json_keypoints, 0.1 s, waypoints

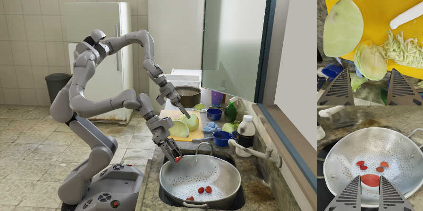R 563 -552 198, 57 -28 -77, -45 -89 -1, 52. L 599 -122 263, 60 3 -80, -26 95 -16, 117. Camera 604 -1763 920, -10 93 -34, 99 11 0
{"right": {"points": [494.2, -518.4, 290.1, 579.2, -519.7, 198.0, 547.0, -583.9, 197.3]}, "left": {"points": [527.8, -125.1, 359.4, 581.9, -56.6, 252.4, 616.9, -187.0, 274.0]}}

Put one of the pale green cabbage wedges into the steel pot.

{"right": {"points": [501.9, -525.5, 264.9, 587.6, -526.9, 173.5, 555.9, -591.7, 173.2]}, "left": {"points": [539.6, -126.8, 341.4, 593.2, -57.8, 234.1, 628.8, -188.9, 255.9]}}
